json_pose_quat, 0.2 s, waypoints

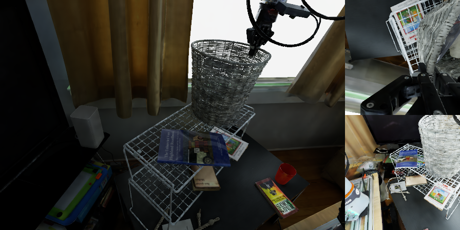R 602 -113 633, -3 11 -99, -11 99 12, 11. Camera 26 450 871, 73 -30 -61, -34 -94 5
{"arm": {"position": [0.602, -0.113, 0.633], "rotation": [0.011, 0.055, -0.997, -0.057], "gripper": 0.011}}

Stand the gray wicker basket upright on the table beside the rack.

{"arm": {"position": [0.599, -0.113, 0.633], "rotation": [0.005, 0.061, -0.997, -0.055], "gripper": 0.000}}
